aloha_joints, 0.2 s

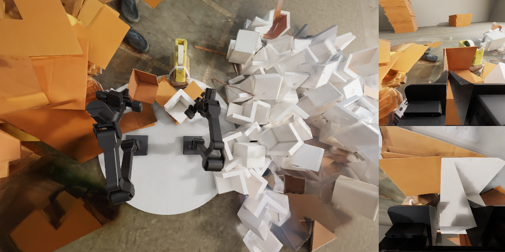R joints -5 76 49 -44 -22 129, 283 -161 148, 35 34 -87, -76 65 -4, 24. L joints 11 41 35 -17 20 11, 288 194 286, 92 -18 -35, -21 -98 -5, 1. Camera 71 -11 867, 9 -19 -98, 1 -98 19
[0.192, 0.712, 0.619, -0.295, 0.357, 0.199, 0.02, -0.084, 1.319, 0.856, -0.762, -0.378, 2.249, 0.27]

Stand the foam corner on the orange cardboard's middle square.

[0.192, 0.712, 0.619, -0.295, 0.357, 0.199, 0.00, -0.091, 1.322, 0.848, -0.753, -0.389, 2.247, 0.60]
